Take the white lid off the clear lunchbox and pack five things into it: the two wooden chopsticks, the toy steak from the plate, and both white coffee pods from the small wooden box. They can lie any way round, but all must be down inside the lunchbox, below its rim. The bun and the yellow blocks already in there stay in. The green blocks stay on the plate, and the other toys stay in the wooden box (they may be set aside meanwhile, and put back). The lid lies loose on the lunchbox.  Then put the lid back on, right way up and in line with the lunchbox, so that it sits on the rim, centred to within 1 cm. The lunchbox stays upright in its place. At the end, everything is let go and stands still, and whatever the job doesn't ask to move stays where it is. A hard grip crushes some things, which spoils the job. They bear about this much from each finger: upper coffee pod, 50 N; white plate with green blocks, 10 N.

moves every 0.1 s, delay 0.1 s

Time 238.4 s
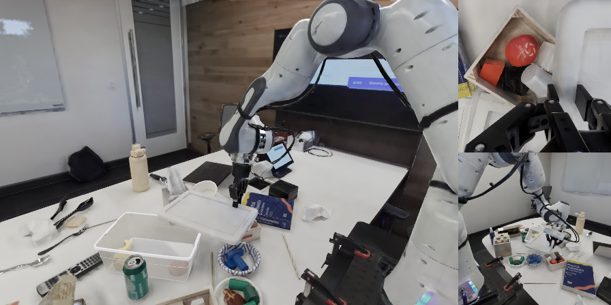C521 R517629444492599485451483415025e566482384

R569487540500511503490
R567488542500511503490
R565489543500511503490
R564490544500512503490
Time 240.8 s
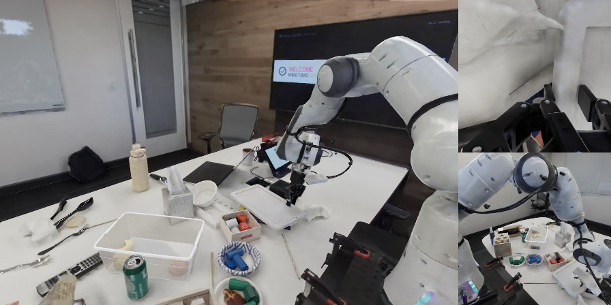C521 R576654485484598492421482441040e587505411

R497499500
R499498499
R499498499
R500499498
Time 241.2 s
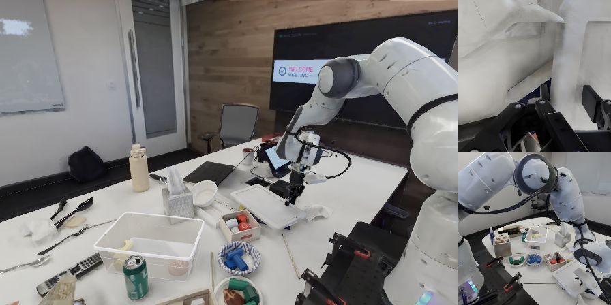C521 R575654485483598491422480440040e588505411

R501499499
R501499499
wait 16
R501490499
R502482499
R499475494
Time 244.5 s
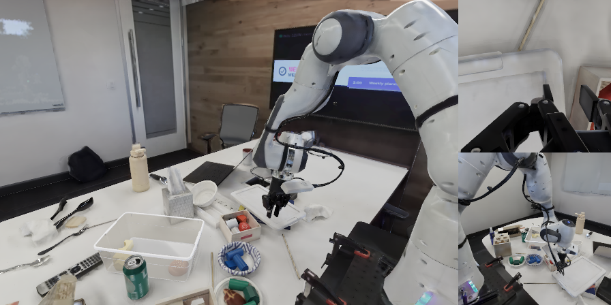C521 R544645442489599493412487455035e570484390

R457491429504512496500
R457491429504512496500
R457492430504512496500
R457492431504513496496
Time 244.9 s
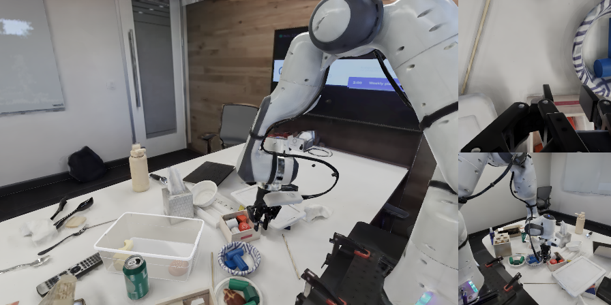C521 R529644420492600494407491463035e560481378

R457493432504513496500
R458493434504513496494
R458493435505512497500
R458493436505512497500
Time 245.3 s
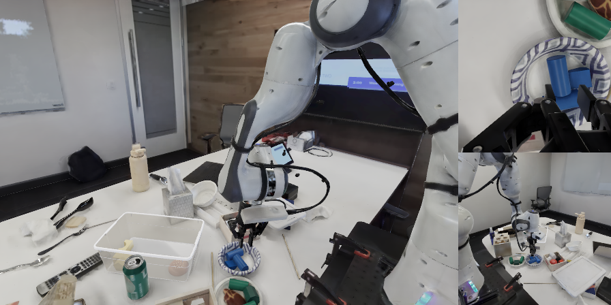C521 R513643398496600496404495473029e551480361

R458494436504512497500
R460495440503512497500
R460497444502511497500
R467506459502509498500
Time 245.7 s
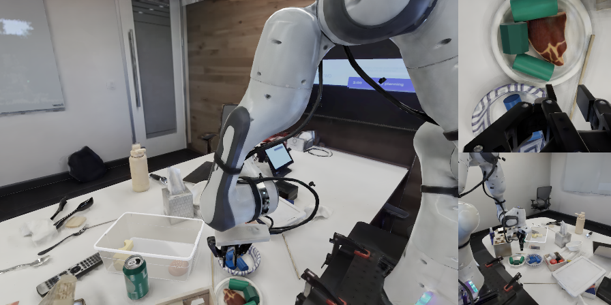C521 R500641376499600498402499482029e546480343

R474516472502508498500
R485525489502506498500
R492531500502504498500
R496526506501503499500
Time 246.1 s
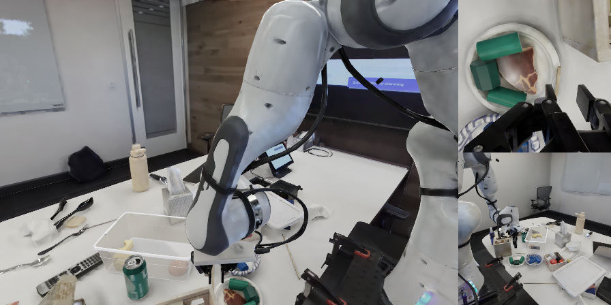C521 R495644367500600499401500487029e543482335

R496519506
R496512505
R495507503
R495505502
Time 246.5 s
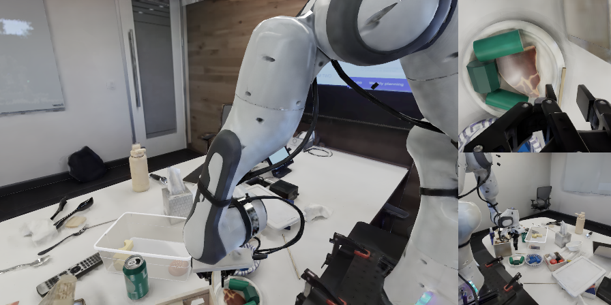C521 R495647368502600500401502487029e541486335

R495505502
R496505502
R498504503
R499503502
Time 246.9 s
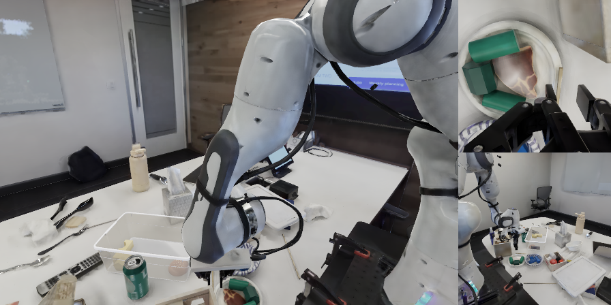C521 R494648369501600499401501489029e540486336

hold
hold
hold
hold
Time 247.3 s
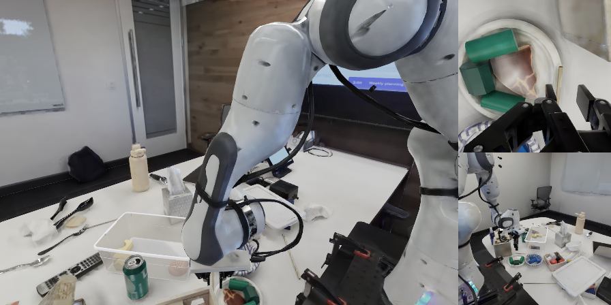C521 R494649369500600500401500490029e539488336

hold
R500508498
R499517496500500500500
R499527496
R499534499
R499533502
R499529503
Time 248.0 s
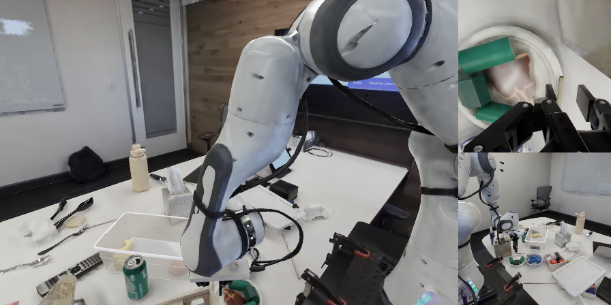C521 R494656367500600500400500490029e537492337

R498519503
R497510502
R497504502
R497500501
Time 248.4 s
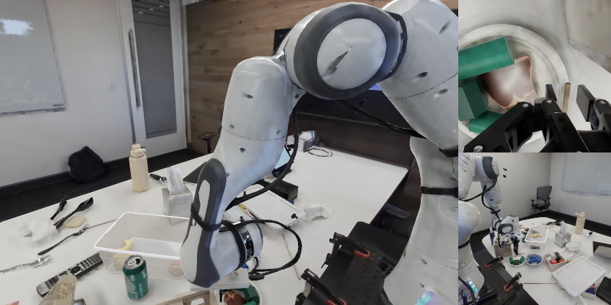C521 R494661368501600500400501490029e534497339

hold
hold
R502500500500500499472
R502500500500500499472
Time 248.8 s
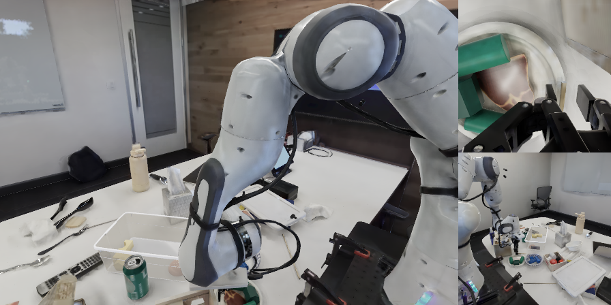C521 R493661368500600500401500490026e534497339

R502500500500500499474
R502500500500500499484
R502500500500500499493
hold
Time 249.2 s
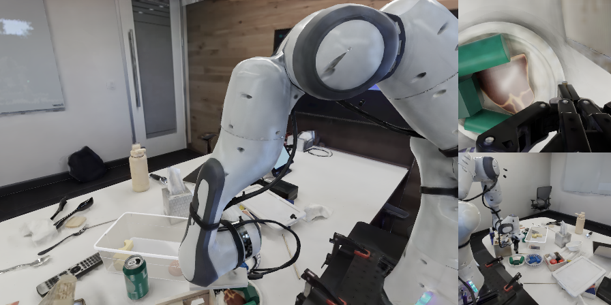C521 R493661368500600500401500490003e534497339

hold
hold
hold
hold
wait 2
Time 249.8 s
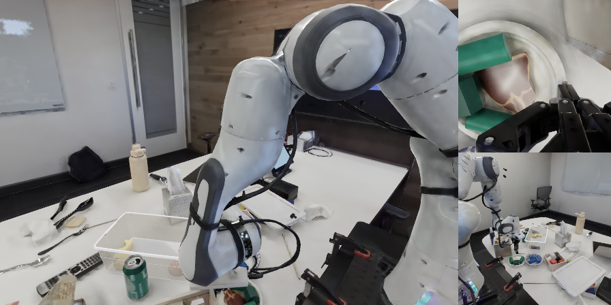C521 R493661368501600500401501489003e534497339

hold
hold
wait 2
R500491499
R500482499
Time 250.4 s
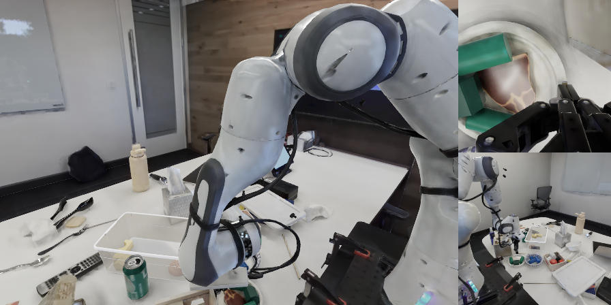C521 R493661368501600500401501490003e534496338

R500466499
R500452499
R501441497
R503435496
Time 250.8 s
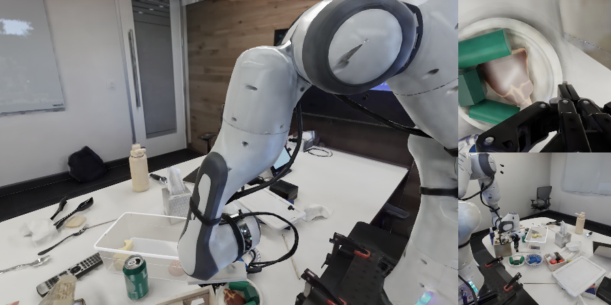C521 R492653369502600501401502489003e538491335

R505434496
R507435496
R503442502500498500498
R499448508500495500498
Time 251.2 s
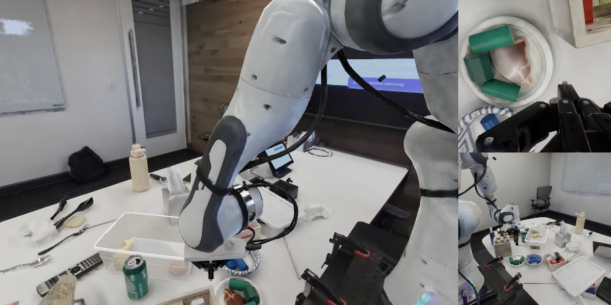C521 R491636369502600502401502489003e546480331

R490464522503483500498
R481478534506472499498
R473493545508463498498
R465504553509459497498
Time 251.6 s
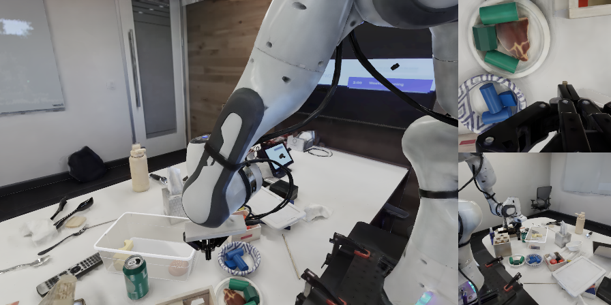C521 R487627377502600507405504468003e549476332

R459512559510458497498
R455517564510457497498
R452519564510456497498
R450520563510455498498
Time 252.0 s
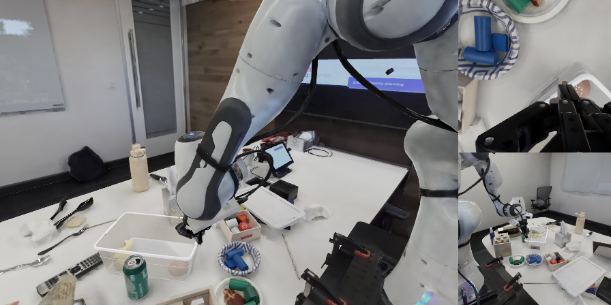C521 R478629393501598518426513434003e544482337

R449521561510455498498
R449522559510455499498
R455531551509461499498
R460539543507468500498
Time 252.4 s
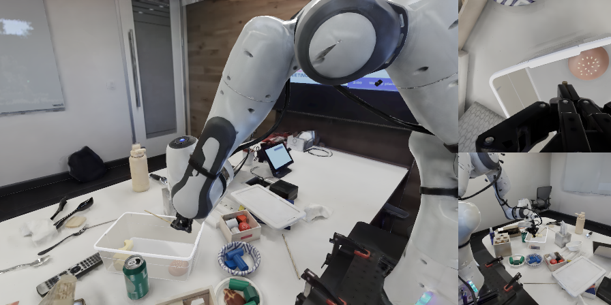C521 R467634410496596527460523411003e537493345

R469550529504479501498
R475558518502487502498
R480562510501492503498
R483562506501494503498
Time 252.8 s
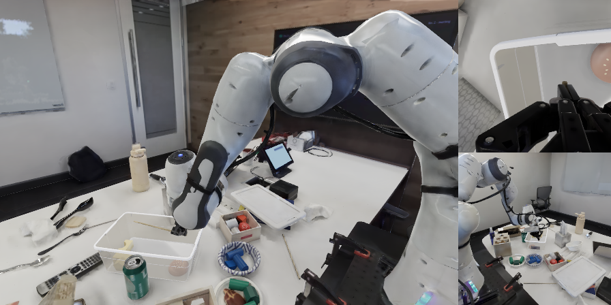C521 R463648416494596529474526407003e532505351

R484553505501495503498
R484542506500497504498
R484526506500498504498
R485513506499499505498
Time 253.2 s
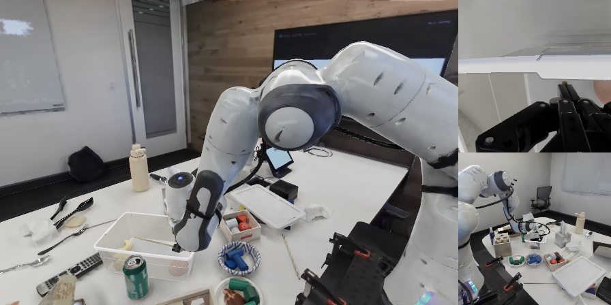C521 R462662416494595530478528407003e529516352

R486504505499499505498
R487501504499500505498
R489500503499500504518
R490501502499500504518
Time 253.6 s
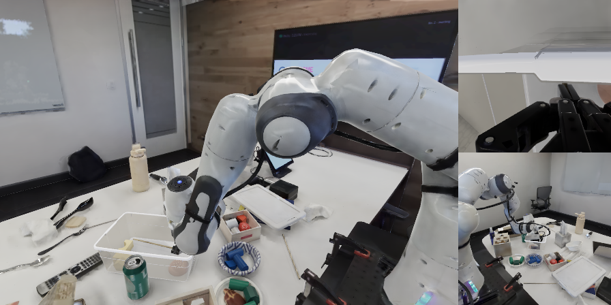C521 R461663417493595530478528407005e528519353

R493502502499500504516
R496502502499499502506
R498502501
hold
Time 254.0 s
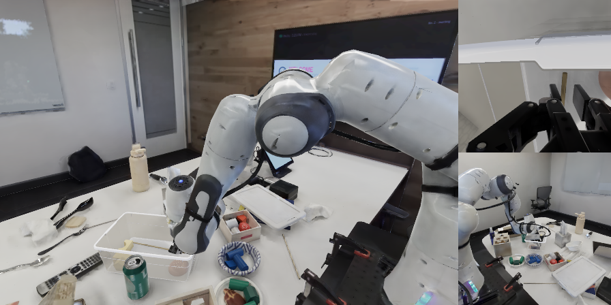C521 R459663417490595529476526406020e529519355

hold
hold
hold
hold
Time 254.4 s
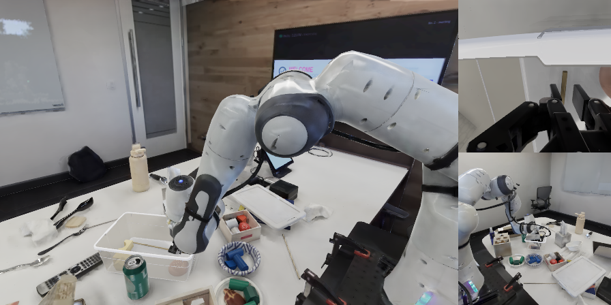C521 R458663417490595529477526406020e529520355

hold
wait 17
R501491500
R501482500
R501463500
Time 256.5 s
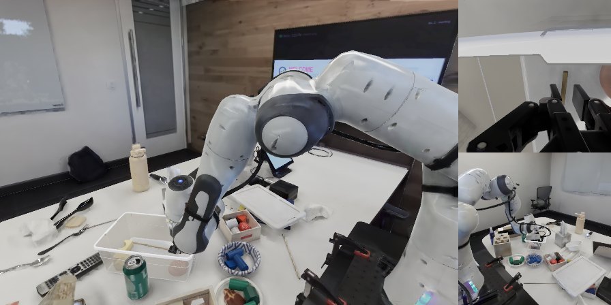C521 R458663418490595530478527406020e529518355

R502447498
R505434497
R509428495
R519432494
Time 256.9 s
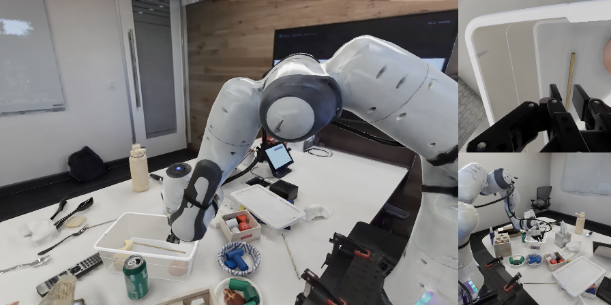C521 R457648419489595531477528407020e531509353

R528439494
R539453494496507500500
R546465494495513501500
R560479495493522502500
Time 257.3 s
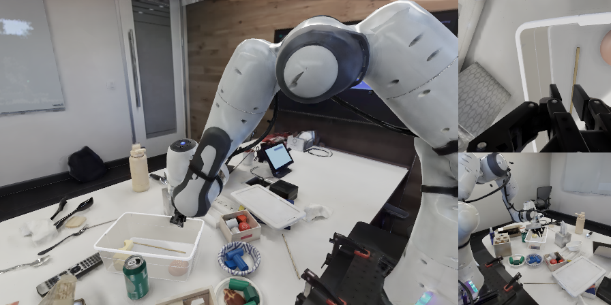C521 R464633420491595530473526407020e537495352

R572490496492529503500
R582500496491532503500
R586506497491533504500
R586509498491534506500
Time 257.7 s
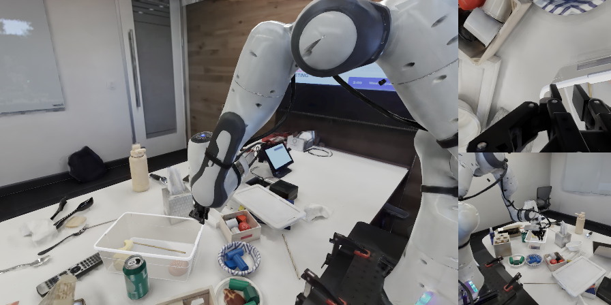C521 R487634420500597524448520417020e542487353

R585509501492534507500
R583509501492534507500
R581508501493534507500
R580508501493534507505
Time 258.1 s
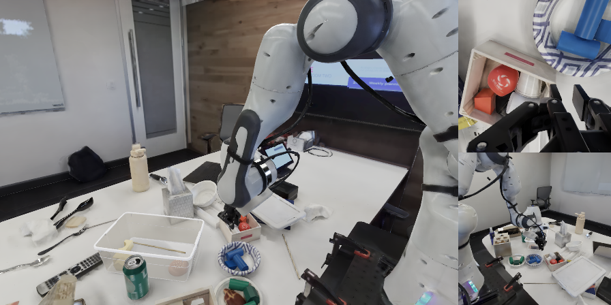C521 R515639422504599516423514437020e548483361

R579508501493534507505
R578508503494534507500
R578507505494534507500
R572507506495532507500
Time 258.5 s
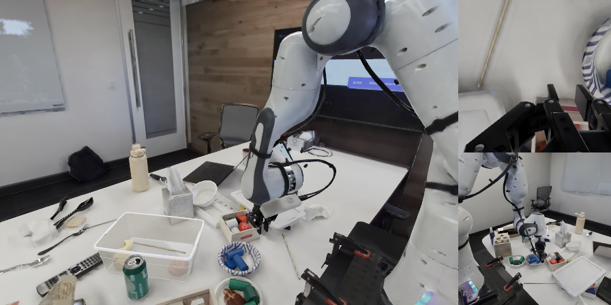C521 R541645422505600506406507466026e558481375

R567506506496530506500
R550510506497523505500
R535514505499517504500
R517519505501510503500
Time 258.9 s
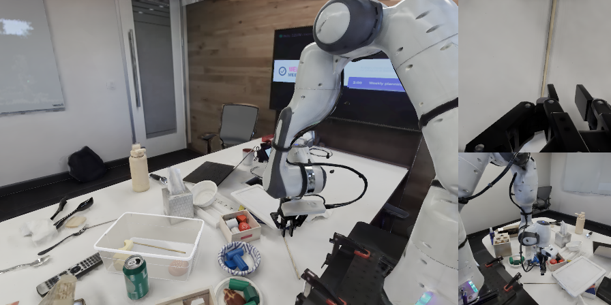C521 R560649423503600499400503491026e569482388

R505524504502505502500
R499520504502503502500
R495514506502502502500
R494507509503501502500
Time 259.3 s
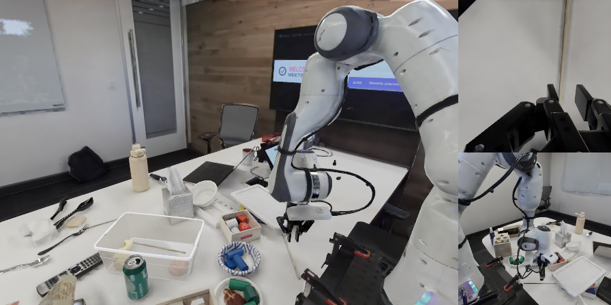C521 R563654422502600498400502494026e572485393

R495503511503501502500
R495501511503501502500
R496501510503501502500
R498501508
